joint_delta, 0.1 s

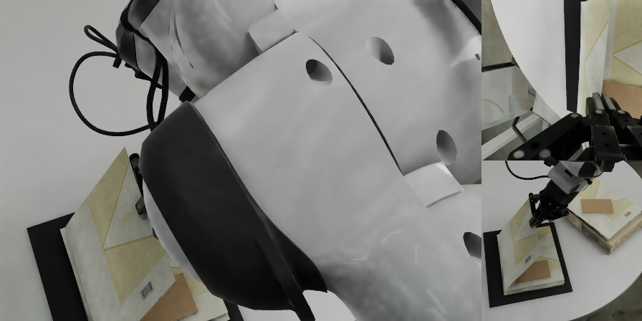R joints 36 37 -23 -116 66 124 135, 512 246 160, -17 57 -81, 13 -80 -59, 4. Camera 1 217 1032, 54 -9 -84, -17 -98 0

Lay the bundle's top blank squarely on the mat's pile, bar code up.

R501496499500498499497496
